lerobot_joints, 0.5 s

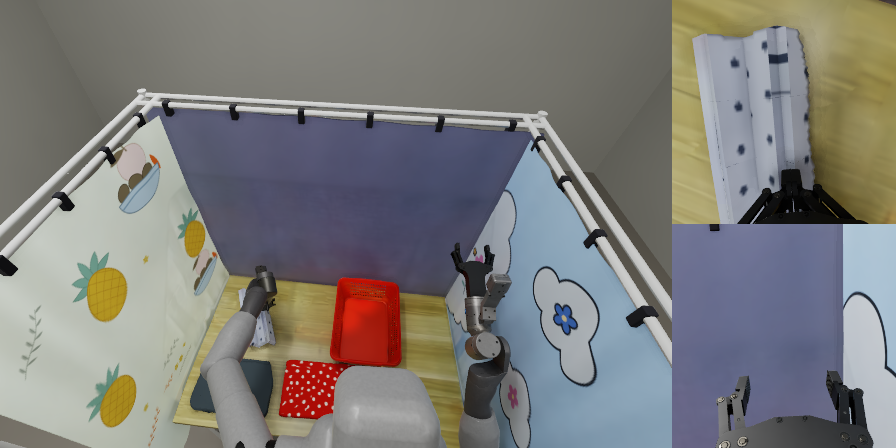R joints 14 12 4 -131 16 37 -7, 518 -256 586, 95 0 31, 0 -100 0, 72. L joints -61 34 68 -42 -116 52 52, 556 407 68, 17 21 -96, 37 -92 -14, 0. Camera -81 79 1283, 68 5 -73, 9 -100 2
{"right_j1.pos": 13.6, "right_j2.pos": 12.2, "right_j3.pos": 4.4, "right_j4.pos": -130.5, "right_j5.pos": 16.3, "right_j6.pos": 37.1, "right_j7.pos": -7.3, "right_grip.pos": 100, "left_j1.pos": -61.2, "left_j2.pos": 34.4, "left_j3.pos": 68.2, "left_j4.pos": -42.4, "left_j5.pos": -115.5, "left_j6.pos": 51.9, "left_j7.pos": 52.2, "left_grip.pos": 0}

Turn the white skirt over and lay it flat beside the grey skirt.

{"right_j1.pos": 13.6, "right_j2.pos": 12.2, "right_j3.pos": 4.4, "right_j4.pos": -130.5, "right_j5.pos": 16.3, "right_j6.pos": 37.1, "right_j7.pos": -7.3, "right_grip.pos": 100, "left_j1.pos": -60.3, "left_j2.pos": 33.2, "left_j3.pos": 69.9, "left_j4.pos": -38.5, "left_j5.pos": -112.1, "left_j6.pos": 51.3, "left_j7.pos": 46.8, "left_grip.pos": 0}
